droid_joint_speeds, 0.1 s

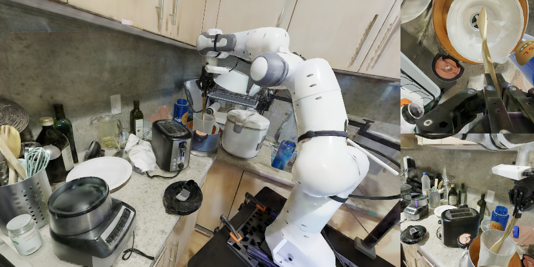R joints -16 36 -4 -57 0 95 -1, 700 -233 324, 3 -3 -100, 32 95 -2, 9. Camera 31 523 523, 59 -69 -42, -70 -69 16

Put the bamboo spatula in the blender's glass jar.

[0.01, -0.10, 0.00, -0.36, 0.00, 0.24, 0.00, 1.00]
